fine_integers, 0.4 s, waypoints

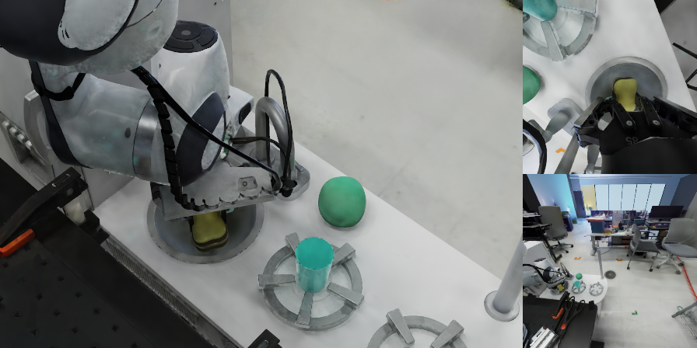R 543 179 -9, 0 -1 -100, -86 52 0, 40. Camera 160 -316 885, 44 44 -79, 71 -70 0
54344,17947,-900,15391,-27295,126,4029

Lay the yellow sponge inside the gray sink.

54208,18292,-1573,15638,-27265,-45,9
